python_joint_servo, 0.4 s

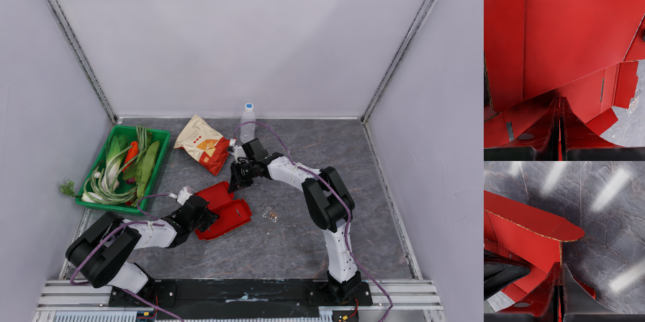R joints 33 122 86 -21 -31 14, 350 40 51, 10 70 -71, 52 -64 -57, 1. L joints -36 86 23 19 -9 -72, 258 92 16, 65 -32 -69, 37 -66 66, 0. Camera -160 16 981, 56 -2 -83, 0 -100 2
right.servo_j([0.580, 2.133, 1.505, -0.366, -0.546, 0.239])
right.gripper.move(0.001)
left.servo_j([-0.637, 1.495, 0.407, 0.325, -0.157, -1.252])
left.gripper.move(0.000)

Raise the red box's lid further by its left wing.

right.servo_j([0.633, 2.223, 1.747, -0.725, -0.345, 0.239])
right.gripper.move(0.000)
left.servo_j([-0.636, 1.497, 0.401, 0.300, -0.160, -1.248])
